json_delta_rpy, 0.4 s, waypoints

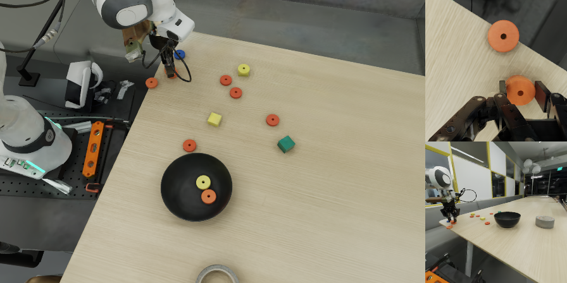R 348 259 28, -1 -1 -100, -35 94 0, 36. Camera 536 -342 731, -4 46 -89, 100 9 0

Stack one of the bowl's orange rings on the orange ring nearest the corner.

{"arm": {"position": {"x": 0.3, "y": -0.2, "z": 1.9}, "rotation": {"roll": 0.0, "pitch": -0.1, "yaw": 0.0}, "grip": 0.00}}
